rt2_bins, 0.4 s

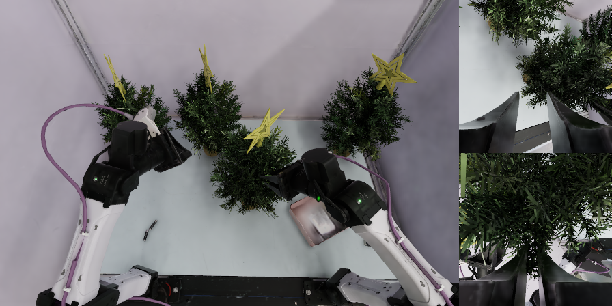R 250 -61 348, 61 51 -61, -55 -29 -78, 13. L 299 175 386, 76 -36 -54, 0 -83 55, 37. Camera -82 33 980, 55 2 -84, 2 -100 -1

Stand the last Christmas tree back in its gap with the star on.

0 127 128 137 129 128 128 255 128 128 128 128 128 128 148
